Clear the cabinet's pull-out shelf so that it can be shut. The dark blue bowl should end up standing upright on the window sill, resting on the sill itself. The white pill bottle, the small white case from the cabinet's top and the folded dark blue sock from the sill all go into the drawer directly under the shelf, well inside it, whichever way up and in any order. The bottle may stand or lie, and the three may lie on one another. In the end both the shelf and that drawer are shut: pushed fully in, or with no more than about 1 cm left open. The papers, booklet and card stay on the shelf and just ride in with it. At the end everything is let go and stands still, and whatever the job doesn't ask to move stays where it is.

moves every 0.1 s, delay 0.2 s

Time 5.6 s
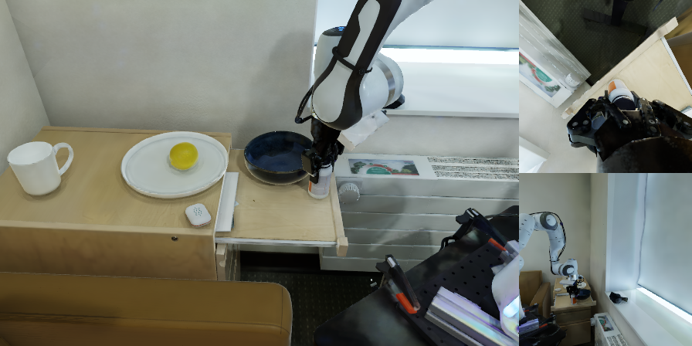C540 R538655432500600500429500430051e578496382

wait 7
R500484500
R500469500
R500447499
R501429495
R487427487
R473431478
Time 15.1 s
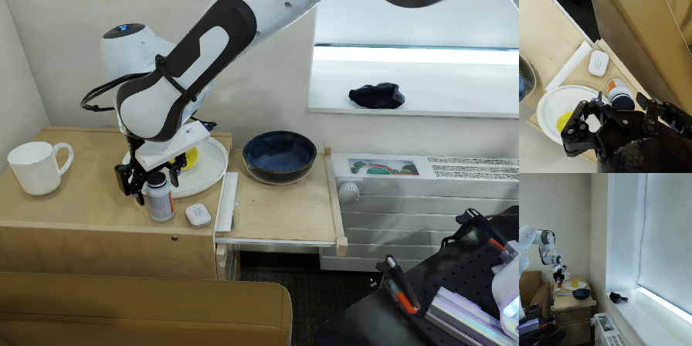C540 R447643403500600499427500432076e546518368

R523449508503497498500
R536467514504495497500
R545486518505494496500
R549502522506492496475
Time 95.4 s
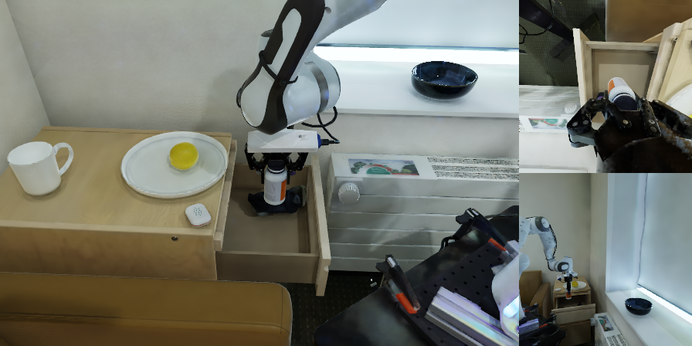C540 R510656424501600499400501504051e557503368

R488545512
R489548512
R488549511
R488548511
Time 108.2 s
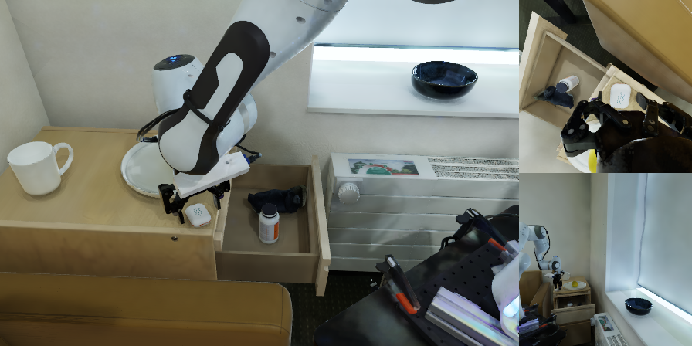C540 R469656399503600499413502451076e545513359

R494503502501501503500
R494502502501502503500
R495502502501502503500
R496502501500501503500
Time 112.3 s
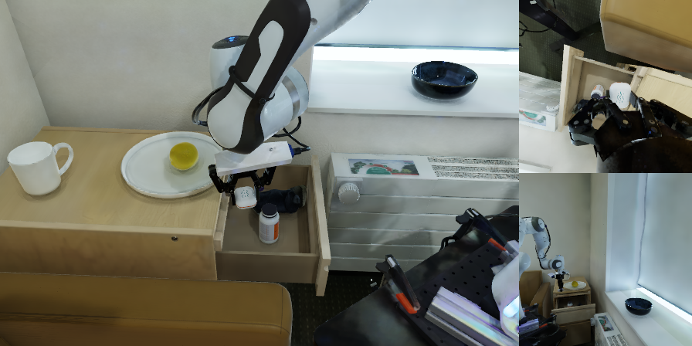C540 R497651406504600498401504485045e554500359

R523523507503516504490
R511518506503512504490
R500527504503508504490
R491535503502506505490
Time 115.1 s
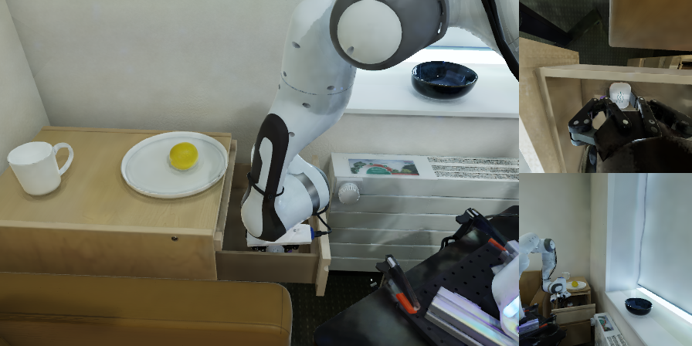C540 R511702408505600499400505502045e541536374

R483501504501502505490
R486501504501501504490
R491501503
R496501501
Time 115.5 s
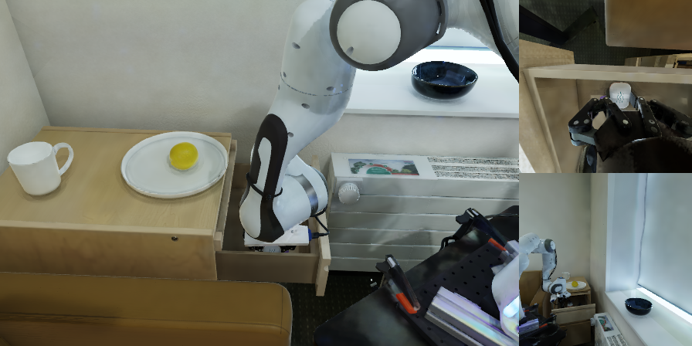C540 R508702408502600499400502503045e541537375

R499501500
hold
hold
R500499500500500500520
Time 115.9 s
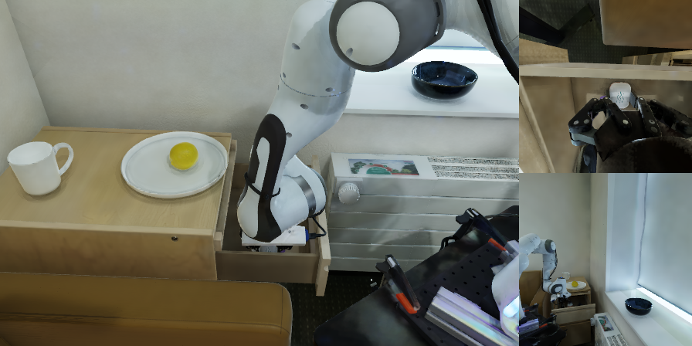C540 R506702409500600500400500504045e541538375

R500499500500500500520
R500499500500500500520
R501499500500500500513
hold
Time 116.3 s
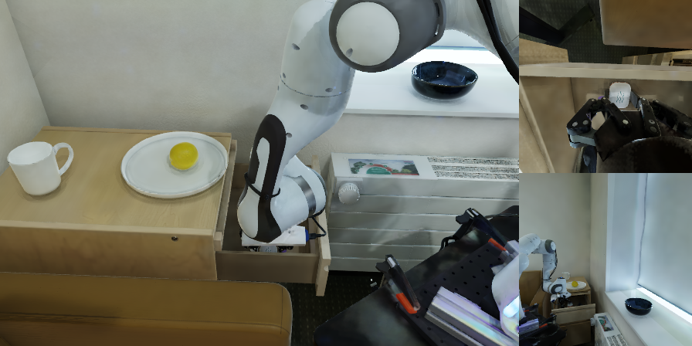C540 R506702409500600500400500504056e541538375

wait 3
R501492499
R501486499
R501472499
R502458498
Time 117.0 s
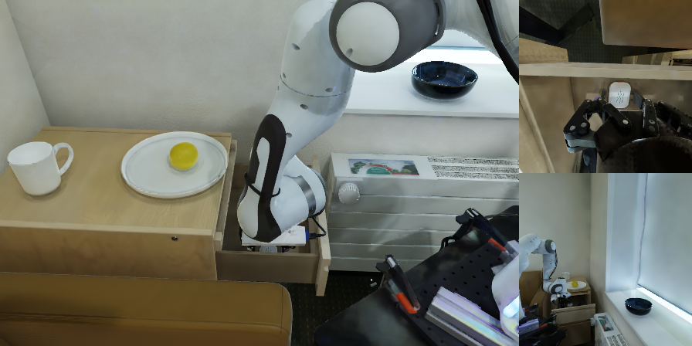C540 R506702409500600500400500504065e542536375

R504440497
R506427496
R511416494498500497500
R514410492498500497500
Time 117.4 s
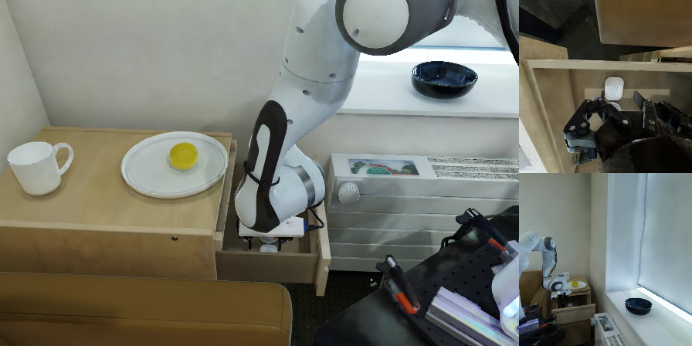C540 R504694411498600502400497504065e543530374

R515431489498500497500
R529449493498500498500
R542465497498500499500
R552475504498500500500
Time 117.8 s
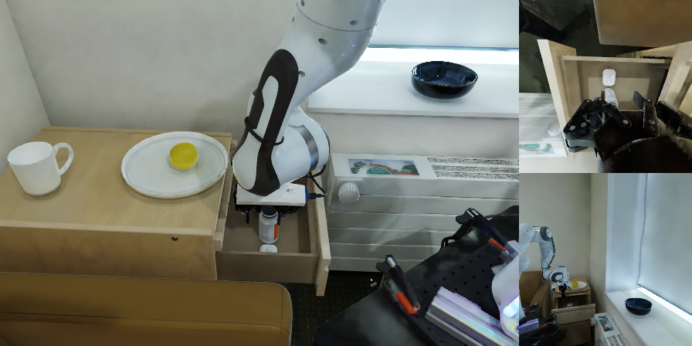C540 R503671412496600502400496504065e550513370

R555482510499500502500
R554487512499500504500
R552490511499500505500
R539492506499500504500
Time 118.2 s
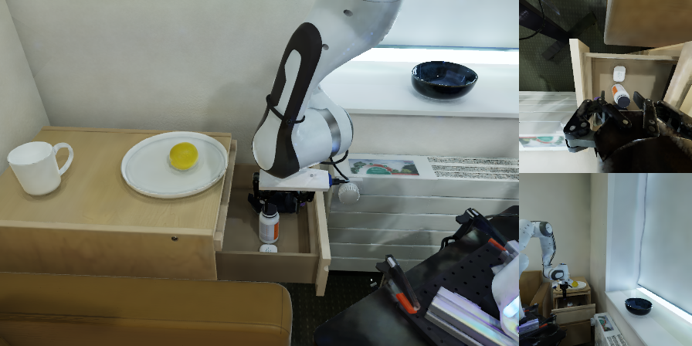C540 R515667415496600501400496504065e556506373

R538493506499500504500
R537493506500500504500
R541493508500500505500
R534493505500500504500
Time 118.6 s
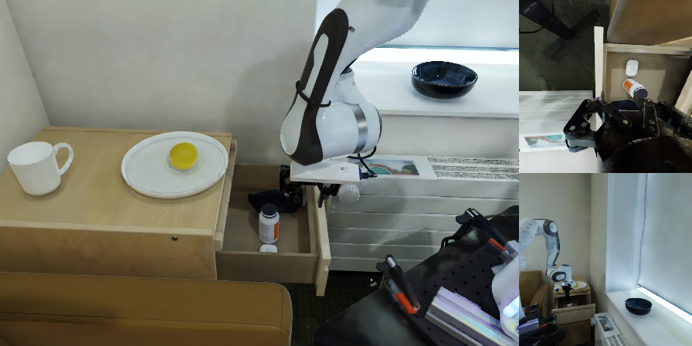C540 R529667420491600501401491504065e568504383

R537494507500500504500
R538494508500499504500
R541494509500499505500
R533494506500498504500
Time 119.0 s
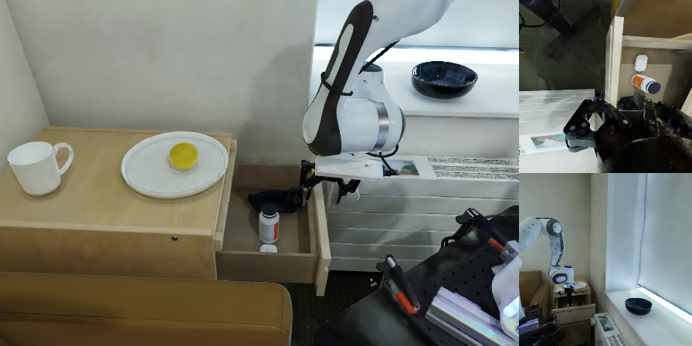C540 R541667425486599501401486505065e579504391

R534500508500498504500
R533505510500498505500
R534510511500498506500
R525525511500499508500
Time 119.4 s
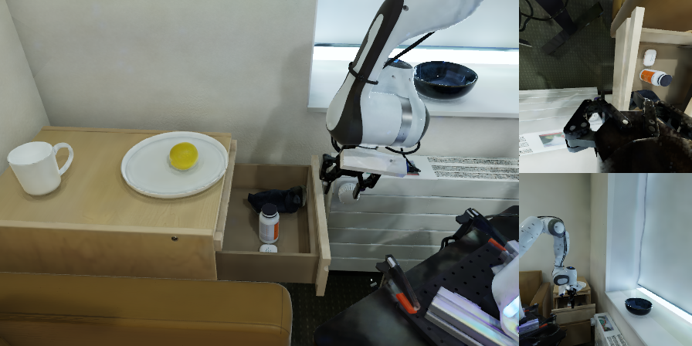C540 R552667429482598502402482505065e592505398

R515537511499499509500
R502537507499499508500
R491538507500499507500
R484536508500499507500
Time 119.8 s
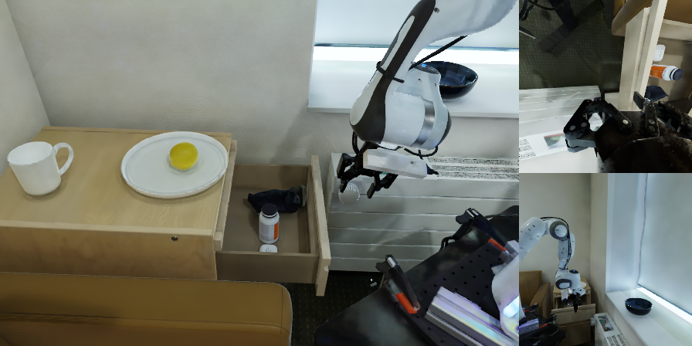C540 R560671433477597501403476505065e604510404

R480529506500499506500
R479522505500499506500
R480515504500499505500
R480510503500499504500
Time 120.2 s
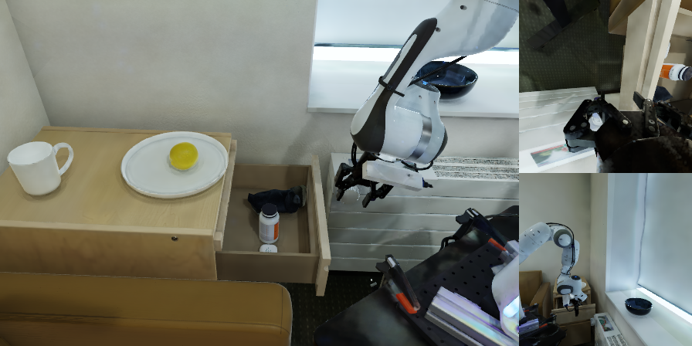C540 R558680435471596501404471505065e610520410

R480507502500499503500
R479505501500499503500
R479505500500499503500
R479505499
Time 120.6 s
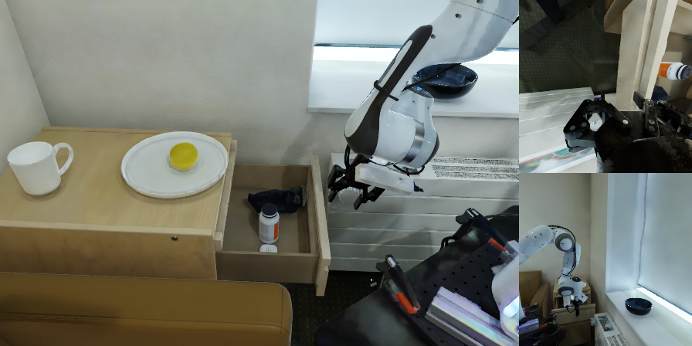C540 R553682436468595501405468505065e610524412

R479506498500499503500
R477506498500499503500
R468505499500499504500
R460505499500499506500
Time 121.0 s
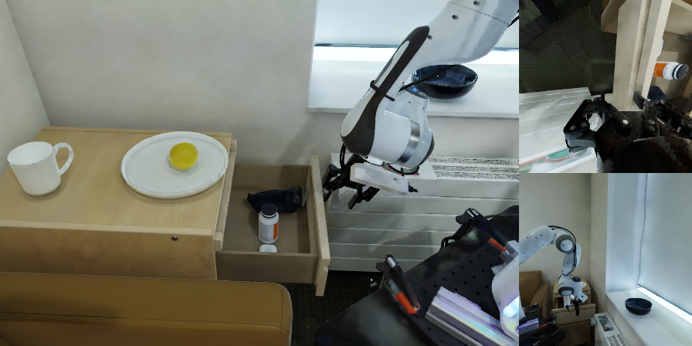C540 R550682436466594502406466505065e610526413

R452505499500499507500
R446505499500499508500
R442505499500499509500
R440505499500500509500
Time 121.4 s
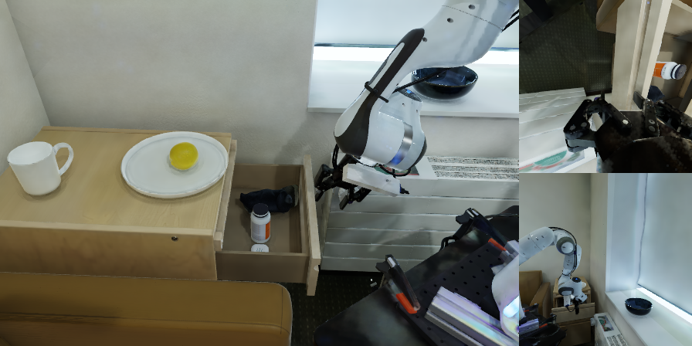C540 R542683437462592502408462504065e609529414

R440505499500500509500
R440505499500500510500
R440505499500500510500
R440505499500500510500
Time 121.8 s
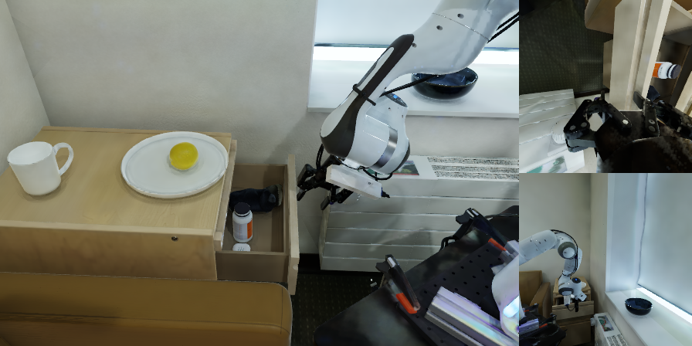C540 R530683437455589502411455503065e608535416

R440505499500501509500
R440505499500501509500
R440505499500501509500
R440505499499501509500
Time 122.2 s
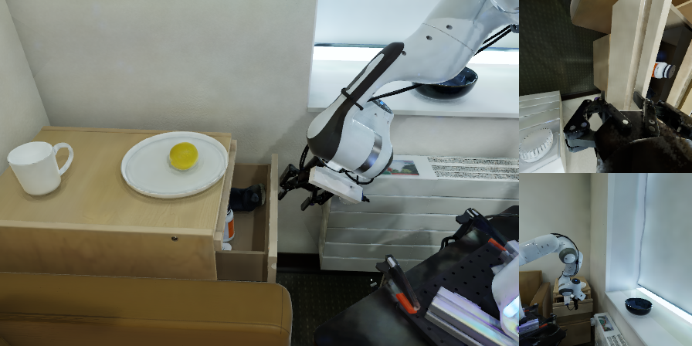C540 R517684438448585502415448502065e607542417

R447504498499501507500
R453504498499501506500
R462504498499500504500
R469504498499500503500
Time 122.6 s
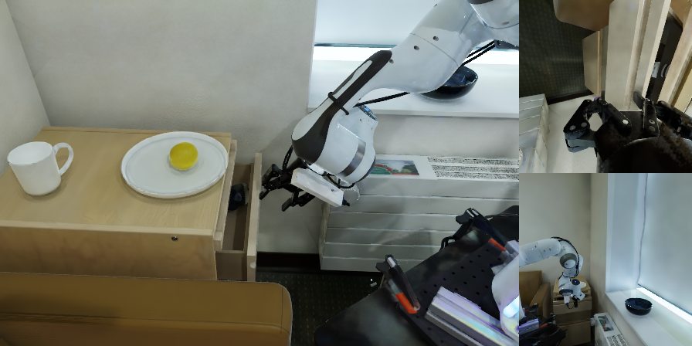C540 R507684438443582503418443503065e604548418

R473504497499500503500
R475504497
R476503496
R476503496
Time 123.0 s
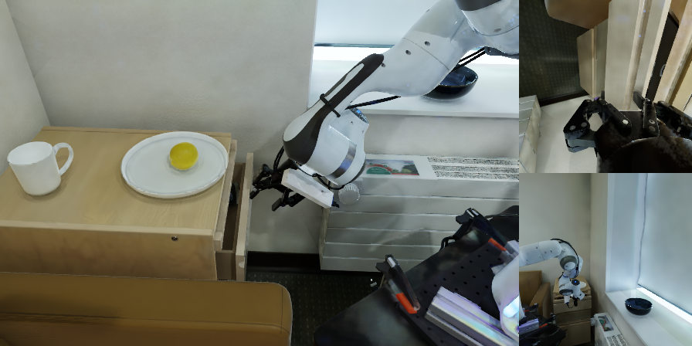C540 R501684439441580503420441502065e602551418

R475503495
R475503495498500502500
R474503495
R475503495
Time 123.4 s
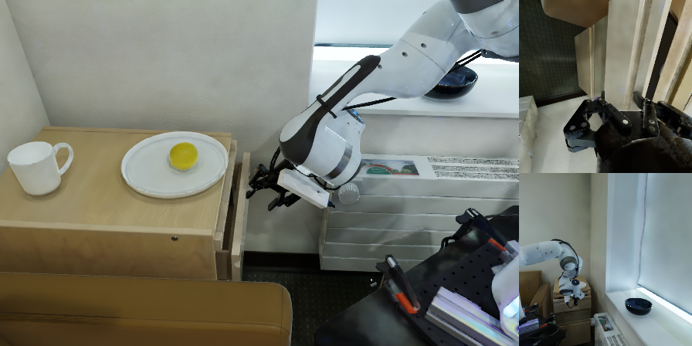C540 R498684439440580503420440502065e600552417

R475503495
R475503495
R474503495
R474503494
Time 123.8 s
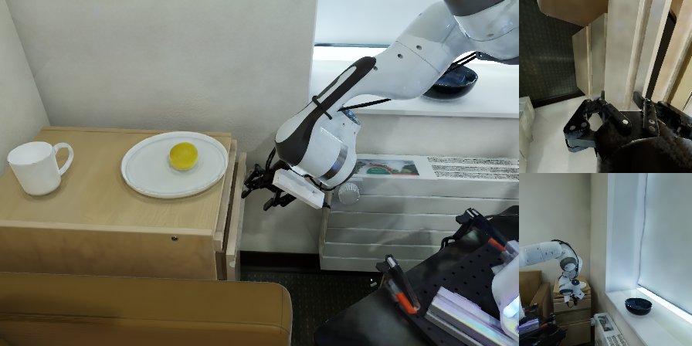C540 R495684439440580503420439502065e599553417

R478503494
R481503494
R484503494
R486503494
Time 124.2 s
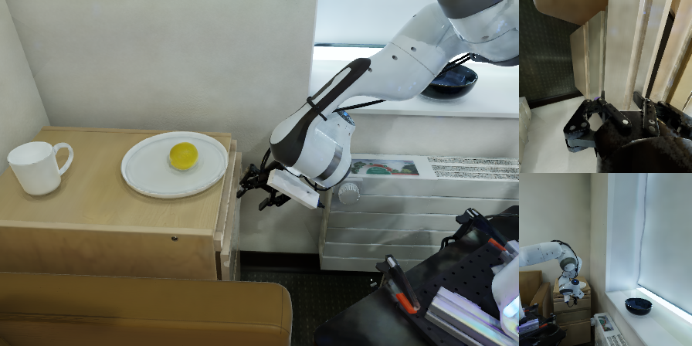C540 R492684439439579504421439502065e597553417

R487503494
R487503493
R488503493
R491503493
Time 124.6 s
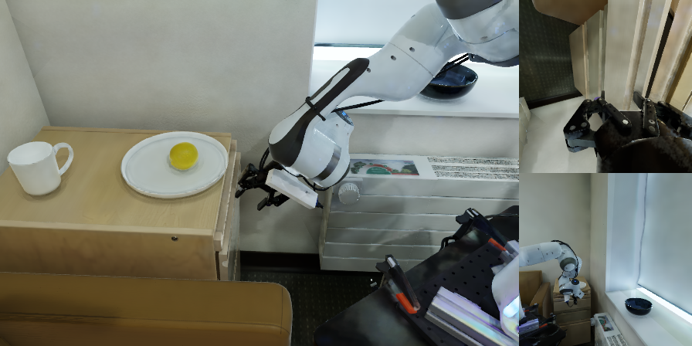C540 R491684440439579504421439502065e596553417

R500500500500500500500
hold
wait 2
R506492500500500500520
R512484499500500500520
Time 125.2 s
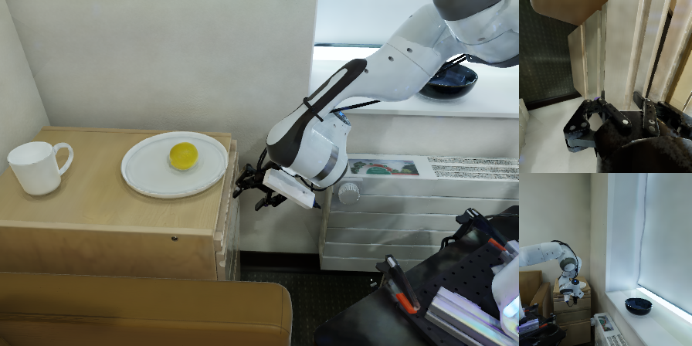C540 R490684439439579503421439503065e595554417

R522470499500500500517
R530455497500500500508
R535451495
R541454493
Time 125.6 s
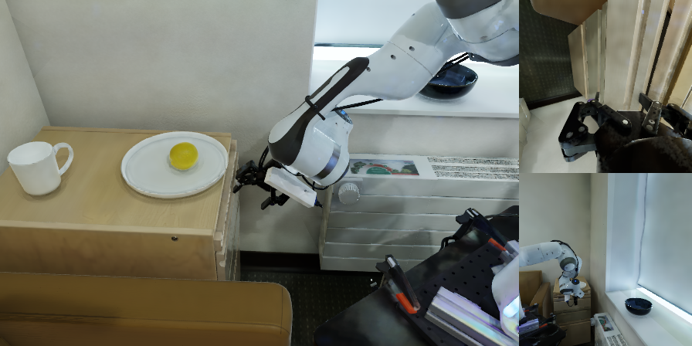C540 R491681441438578504422438503085e598551417

R537469490
R530482488
R522491487
R517495488
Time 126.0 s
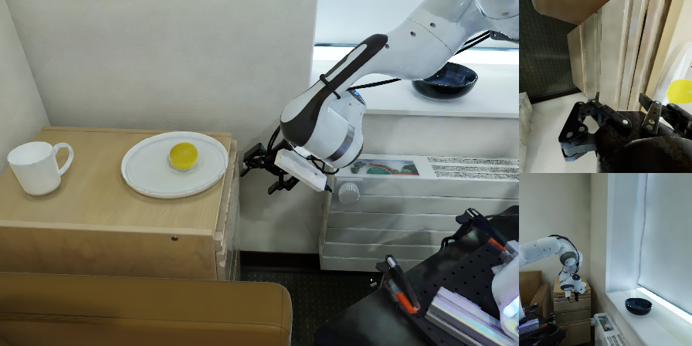C540 R497671442438578505422437502085e603543417

R516496490
R515495492
R515495494
R512496496
